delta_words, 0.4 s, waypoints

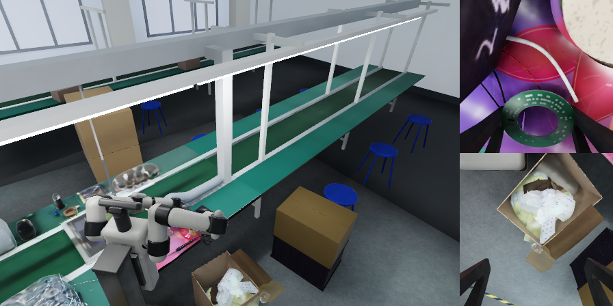R -121 1283 1045, 0 100 -1, 16 1 99, 89. L -315 1431 1305, 5 100 4, -23 5 -97, 59. Camera 1439, 0 55 83, 100 0 0

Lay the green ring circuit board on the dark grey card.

R right 0 L right 2 up 26 near 2 tipaway 0 close 5
